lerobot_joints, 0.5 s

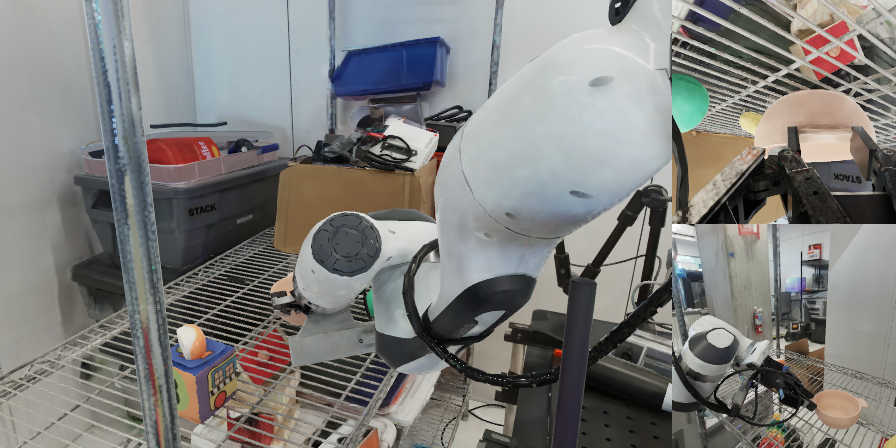R joints 62 76 -56 -116 6 177 83, 673 -51 77, 48 -64 -60, 77 64 -7, 42. Camera 305 617 469, 41 -85 -31, -90 -44 0
{"j1.pos": 62.1, "j2.pos": 75.8, "j3.pos": -55.8, "j4.pos": -115.5, "j5.pos": 5.7, "j6.pos": 177.0, "j7.pos": 82.7, "grip.pos": 48}

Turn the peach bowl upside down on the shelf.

{"j1.pos": 49.3, "j2.pos": 62.3, "j3.pos": -56.2, "j4.pos": -112.0, "j5.pos": -7.0, "j6.pos": 175.5, "j7.pos": 61.3, "grip.pos": 2}
